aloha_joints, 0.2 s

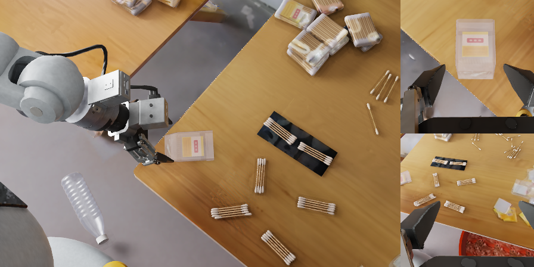R joints -119 71 71 135 24 -30 -33, 295 -334 183, 77 21 -60, 26 -97 -1, 98. L joints 25 -43 49 -115 -64 39 -25, 380 25 29, 38 -43 -82, -74 -67 1, 79. Camera 126 -257 974, 30 24 -92, 63 -77 0
[0.439, -0.743, 0.853, -2.006, -1.112, 0.684, -0.440, 0.80, -2.077, 1.243, 1.232, 2.360, 0.418, -0.524, -0.572, 1.00]

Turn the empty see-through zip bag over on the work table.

[0.397, -0.777, 0.919, -1.958, -1.124, 0.648, -0.453, 0.79, -2.077, 1.243, 1.232, 2.360, 0.418, -0.524, -0.572, 1.00]
